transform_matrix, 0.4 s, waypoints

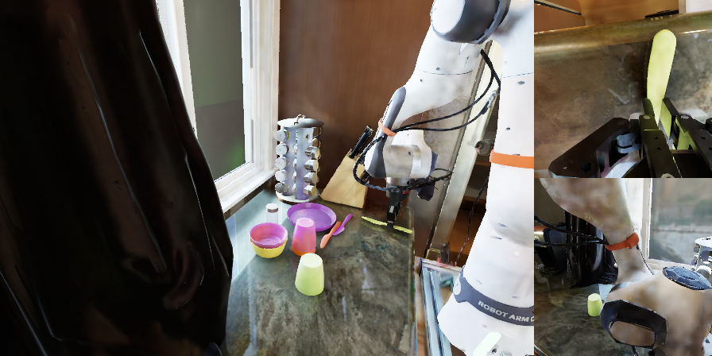R 180 -359 24, -4 -3 -100, 15 99 -4, 14. Camera 234 544 534, 40 -83 -39, -90 -44 0
matrix: -0.988 0.149 -0.035 0.180 0.151 0.988 -0.031 -0.359 0.030 -0.036 -0.999 0.024; gripper: 0.014

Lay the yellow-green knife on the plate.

matrix: -0.771 0.637 -0.002 0.290 0.637 0.771 -0.001 -0.326 0.002 -0.002 -1.000 0.079; gripper: 0.000
